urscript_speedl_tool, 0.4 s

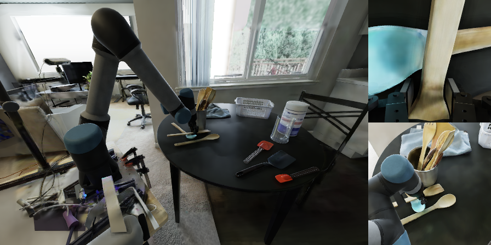R 53 474 770, 16 98 13, -39 -5 92, 34. Camera 496, -1 46 89, 100 3 0

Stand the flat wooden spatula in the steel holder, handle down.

speedl(in_tool([0.000, -0.001, -0.003, 0.00, 0.00, 0.02]), a=5)
rq_move(254)
